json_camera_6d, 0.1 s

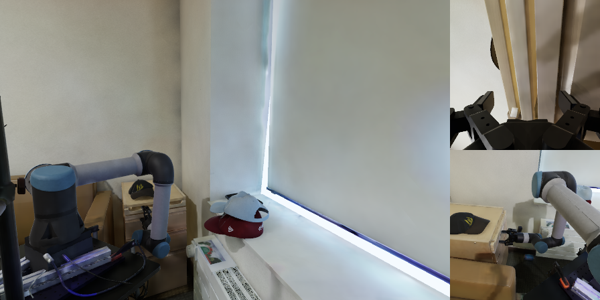R -517 395 1400, -66 -33 68, -17 94 29, 85. Camera 530, 2 -99 -13
{"arm": {"position": [-0.517, 0.395, 1.400], "rotation": [0.730, -0.073, 0.679, -0.174, 0.942, 0.288], "gripper": 0.085}}

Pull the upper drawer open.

{"arm": {"position": [-0.518, 0.394, 1.402], "rotation": [0.729, -0.073, 0.680, -0.174, 0.942, 0.288], "gripper": 0.085}}
